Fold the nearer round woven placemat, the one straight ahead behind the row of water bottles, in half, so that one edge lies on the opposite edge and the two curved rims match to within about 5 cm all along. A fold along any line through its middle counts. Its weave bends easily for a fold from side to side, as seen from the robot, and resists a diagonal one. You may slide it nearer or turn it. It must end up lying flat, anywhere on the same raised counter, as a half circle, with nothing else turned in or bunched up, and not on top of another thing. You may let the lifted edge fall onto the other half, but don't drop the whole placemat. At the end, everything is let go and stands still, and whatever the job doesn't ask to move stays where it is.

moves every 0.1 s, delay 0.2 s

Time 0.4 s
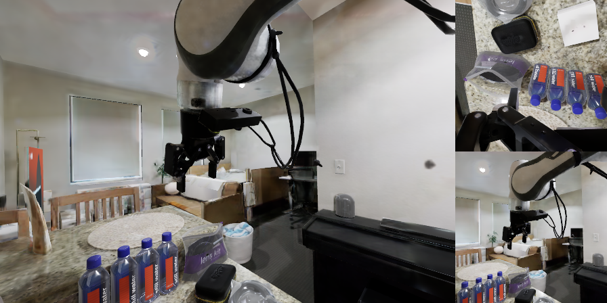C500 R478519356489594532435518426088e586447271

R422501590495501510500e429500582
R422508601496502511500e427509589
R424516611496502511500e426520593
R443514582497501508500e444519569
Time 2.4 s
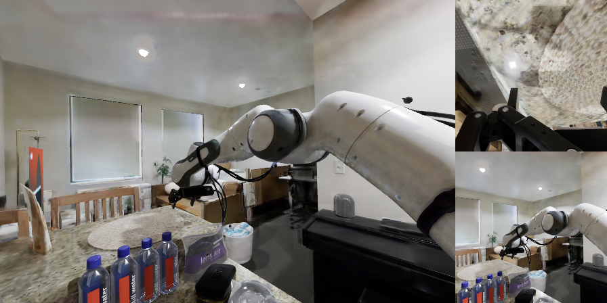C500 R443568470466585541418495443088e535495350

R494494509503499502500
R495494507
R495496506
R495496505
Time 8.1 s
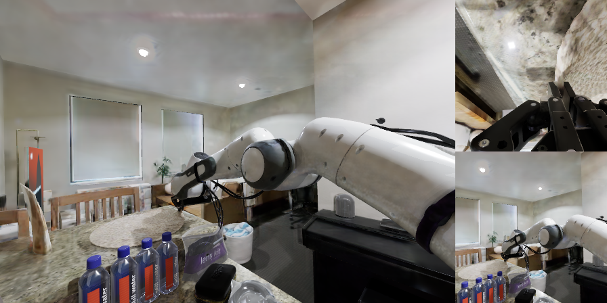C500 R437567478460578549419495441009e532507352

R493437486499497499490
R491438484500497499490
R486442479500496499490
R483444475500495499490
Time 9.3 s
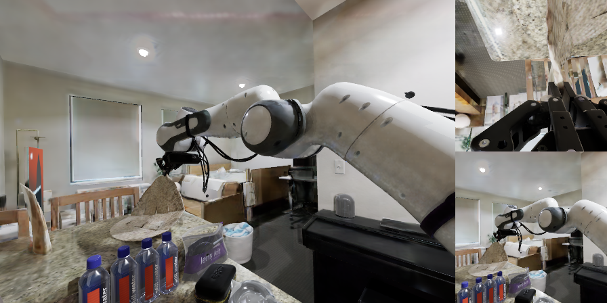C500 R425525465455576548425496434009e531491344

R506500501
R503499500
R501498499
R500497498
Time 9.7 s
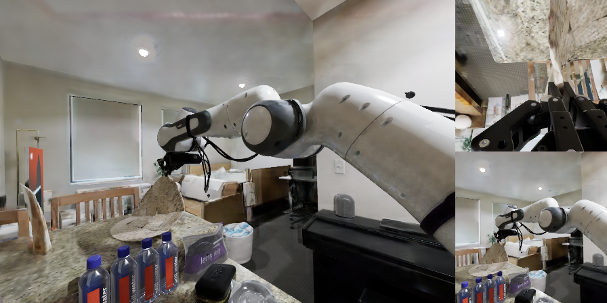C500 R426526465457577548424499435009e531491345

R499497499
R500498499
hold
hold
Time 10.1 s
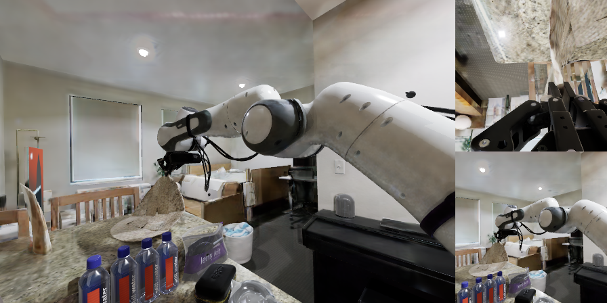C500 R426526465457577548425499434009e532490344

hold
hold
hold
R490495490500498500491
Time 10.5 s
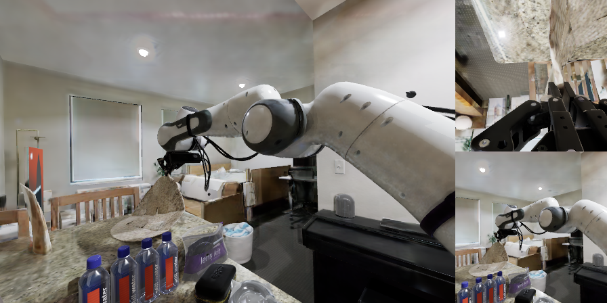C500 R426525465457577548424498435009e531490344

R480489480501497500491
R475486475501496500491
R470489469501495499491
R469494466501495498491
R472499469501495497491
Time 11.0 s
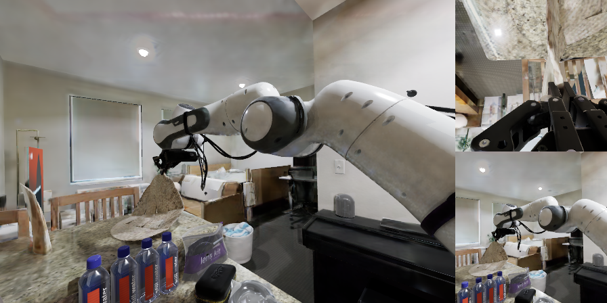C500 R420522459455576547427498432009e530489343

R472508469501495497491
R472514469500495497491
R475517472500495497491
R475523472500495497491
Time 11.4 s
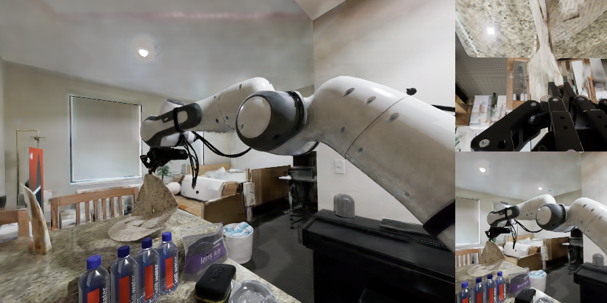C500 R411522449454577545431500428009e527489339

R474527472500495497491
R476528475501496497491
R474532476501496498491
R473535477502496498491
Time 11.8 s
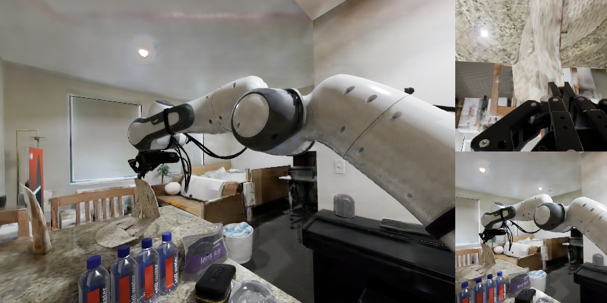C500 R404527440454579542434502425009e524489337

R474535480502496499491
R473537481503496500491
R473538481503496500491
R475535483503497501491
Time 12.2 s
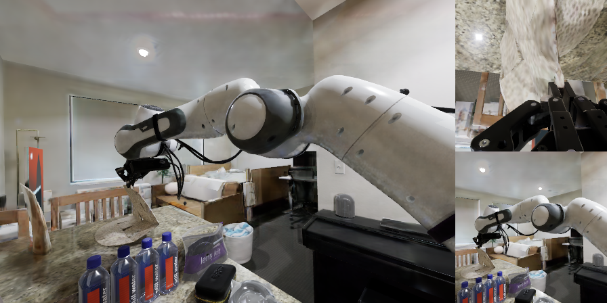C500 R397535431455580540438504422009e521491335

R475536483503497501491
R475537484504497501491
R477536486504497501491
R478539486504497501491
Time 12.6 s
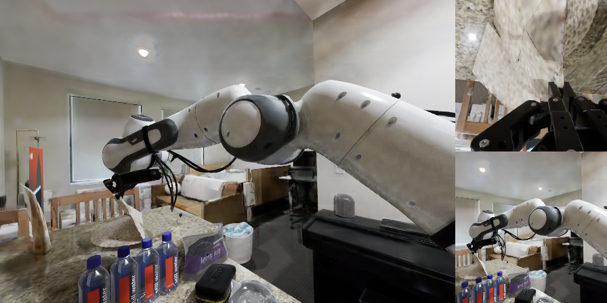C500 R391543425454580538441505420009e519493334

R478541487504497501491
R480536490504497502491
R482534492504497502491
R484532494504498502491
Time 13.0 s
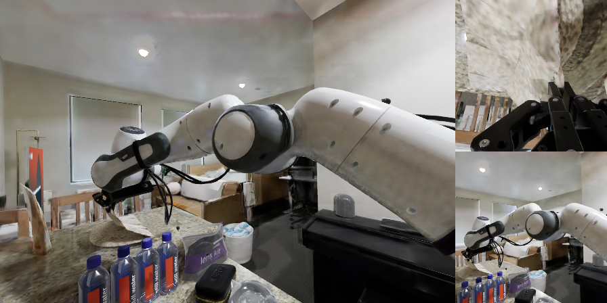C500 R385555419454581537444506417009e515498332

R486529496503498502491
R488526498503499502491
R489522500503499502491
R490518502504500502491
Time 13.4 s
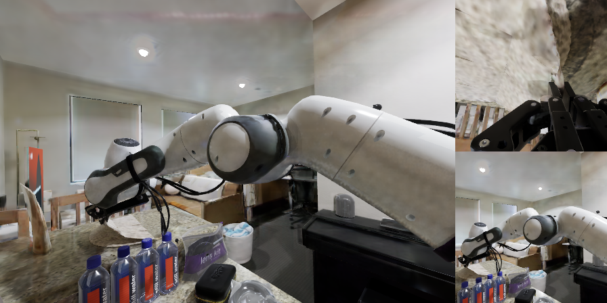C500 R383564416453581536446506416009e514502332

R490514503504500502491
R490513503504500502491
R490512503504499503491
R490512503504499503491
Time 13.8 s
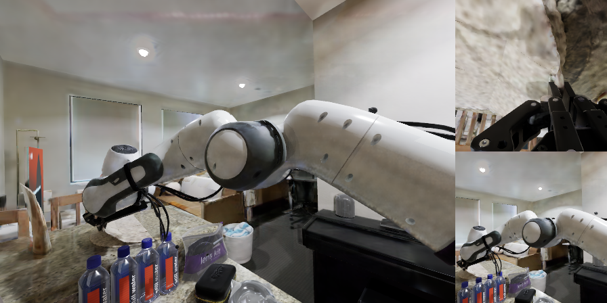C500 R382568415454581536446507416009e513504332

R490513503504500503491
R491510503503500502491
R492508503503500502536
R492505504503500502536
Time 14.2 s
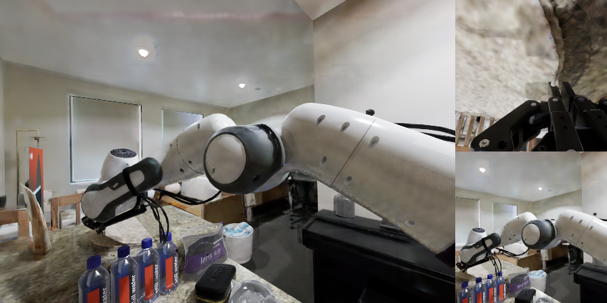C500 R381571414453581536446507416009e512505332

R492504504503500502535
R493504504503500502526
R493504504503500502518
R493505503503500502508
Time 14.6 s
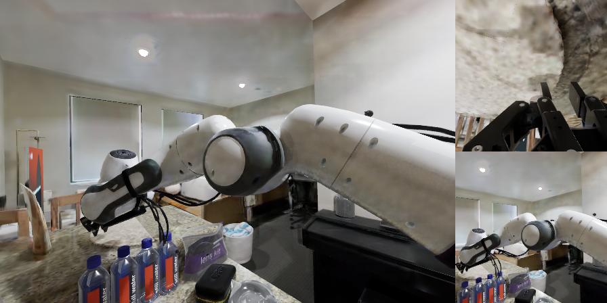C500 R381571414453580537446507416036e512506332

R494503502
R497502502
hold
R501498502
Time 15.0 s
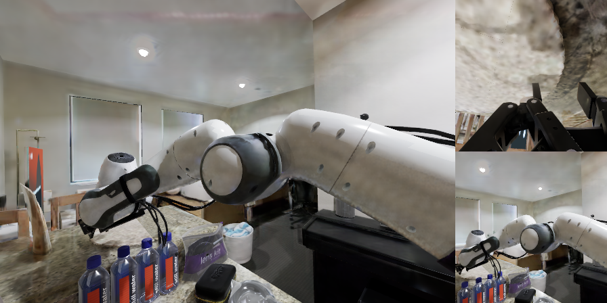C500 R379572415452579539446509416045e511508331

R501498501
hold
hold
R502501499
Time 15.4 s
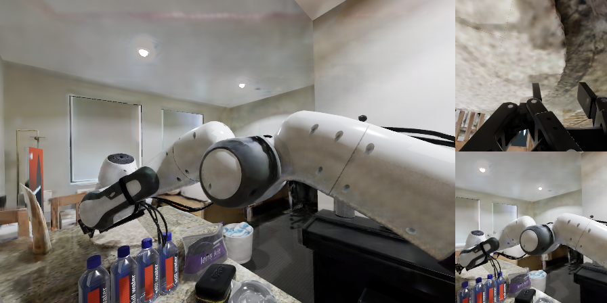C500 R379572415452578539446509416045e511509331

R502501499
R502501499
R502501499
R502501499
R502501499
R501501498
R501500498
R501500498
R501500498
R501499498
R500499498
R500498499
R500498499
R500498499
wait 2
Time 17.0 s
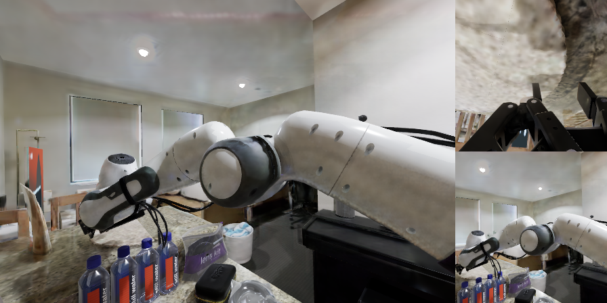C500 R379572415452578539446508416045e511509331

hold
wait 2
R505484497
R509468495
R516455491497500498500
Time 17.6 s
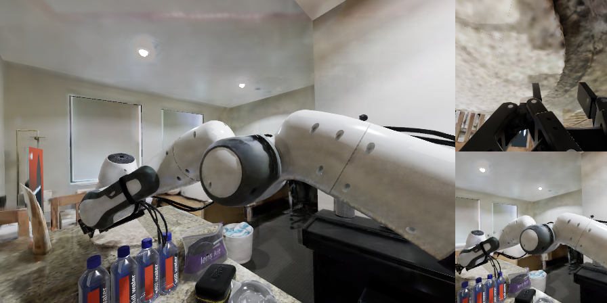C500 R379571415452578539446508416045e511506331

R522449488495501496500
R530450483492502493500
R536453480490502491500
R541457478489503490500
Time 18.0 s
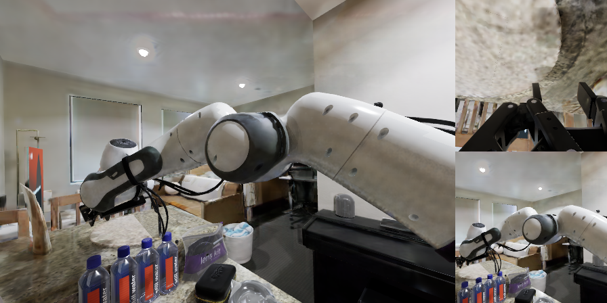C500 R383557413453580537445506417045e515496330

R545460477489502490500
R548463476489502490500
R551464476489502490500
R538476483492502493500
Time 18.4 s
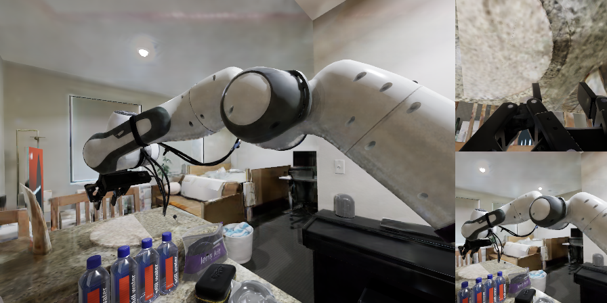C500 R393543407461588529442501418045e521483327

R524488490496501495500
R512499496498500497500
R505506499
R502506501
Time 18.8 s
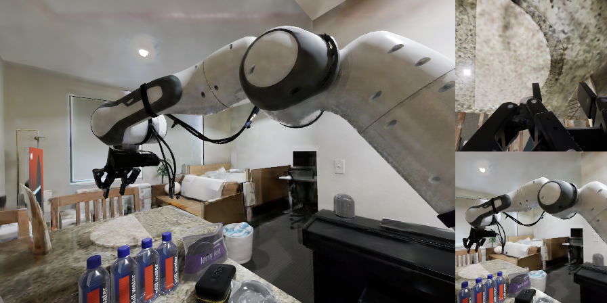C500 R402535402467591524441500419045e526475324

R501503503
R500501504
R500500503
R499499502
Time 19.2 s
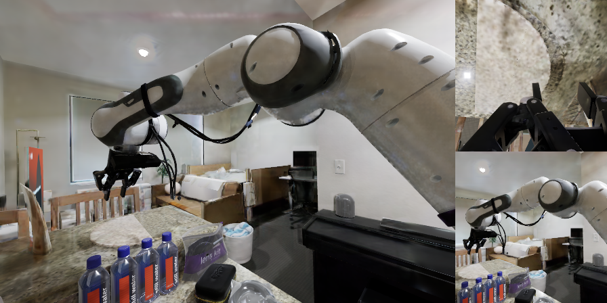C500 R403537402468592523441500420045e527474324

R498499501
R497499501
R497499501
R497499501
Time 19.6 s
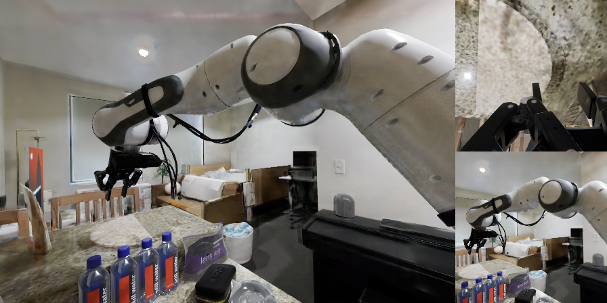C500 R403537402468592523441500419045e527474324

R498500502
R498501502
R498501502
R498502501
R499501501
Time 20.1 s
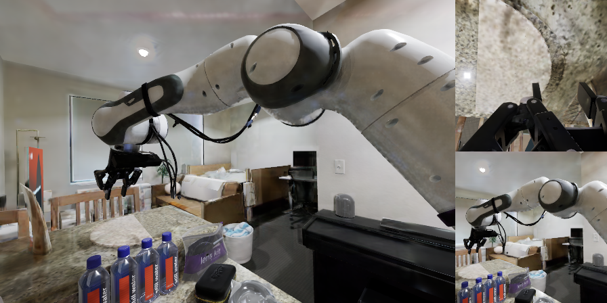C500 R403537402468592523441500419045e527474325

hold
hold
hold
hold
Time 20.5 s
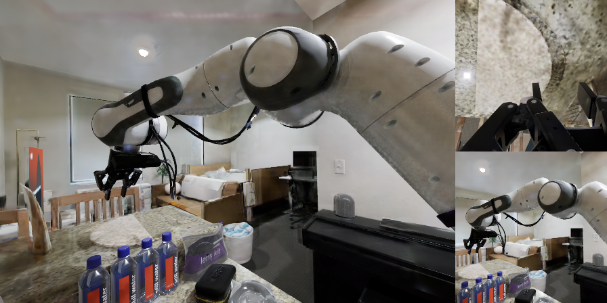C500 R403537403468592523441500419045e526475325

hold
hold
hold
hold
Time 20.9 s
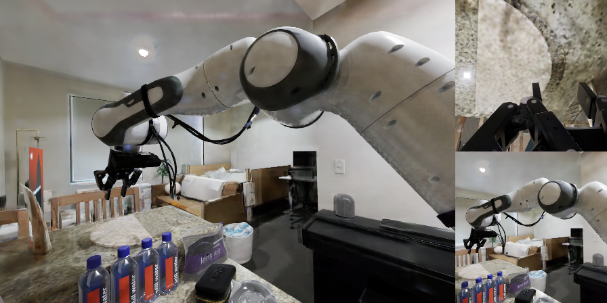C500 R403537403468592523441500419045e526475325

hold
hold
hold
hold
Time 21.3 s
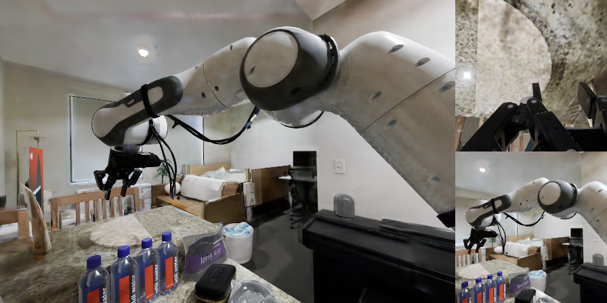C500 R403537403468592523441500419045e526475325

hold
hold
hold
hold
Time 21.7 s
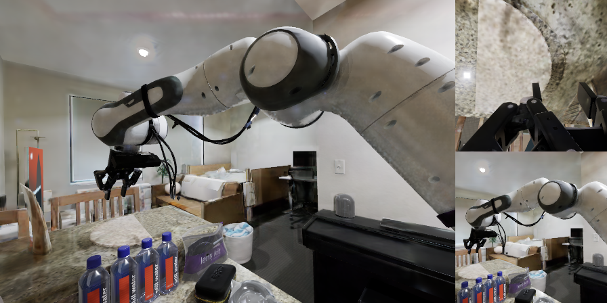C500 R403537403468592523441500419045e526475325

done
